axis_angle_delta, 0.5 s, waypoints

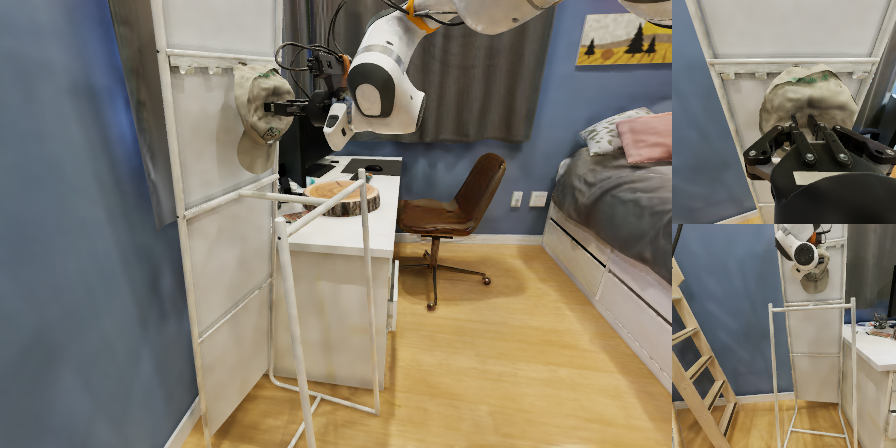R 823 257 471, 77 64 2, 64 -77 -1, 26. Camera 11 470 519, 84 -38 -39, -42 -91 -2

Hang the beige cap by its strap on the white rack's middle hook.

position: -2.8 -1.6 4.7; rotation: -0.62 0.78 0.00 12.6; gripper: 0.0
